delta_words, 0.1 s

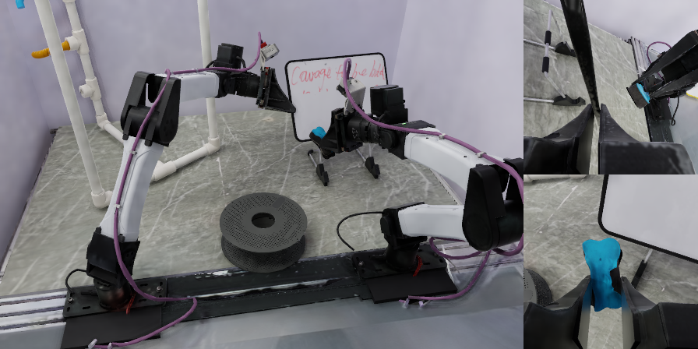R 162 572 897, -62 34 71, 76 4 65, 28. L 74 540 1007, 99 16 -3, 6 -55 -83, 7. Camera 752, 0 60 80, 100 0 0

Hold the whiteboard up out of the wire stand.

R left 36 down 23 near 36 tipnear 9 tipright 10 close 28 L right 9 down 48 away 5 tipnear 1 cw 5 tipright 3 close 7
